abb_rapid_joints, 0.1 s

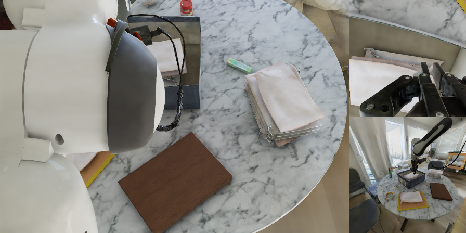R joints -26 20 31 -112 -16 131 -1, 616 32 171, 2 -2 -100, -24 97 -3, 14. Camera -10 -192 869, 55 10 -83, 5 -99 -9
MoveAbsJ [-26.1,20.5,31.5,-111.8,-15.9,130.7,-0.9], vmax, fine, tool0;
g_MoveTo 14.4;

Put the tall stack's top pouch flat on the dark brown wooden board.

MoveAbsJ [-29.3,19.3,30.6,-112.4,-13.2,130.9,-4.0], vmax, fine, tool0;
g_MoveTo 14.2;
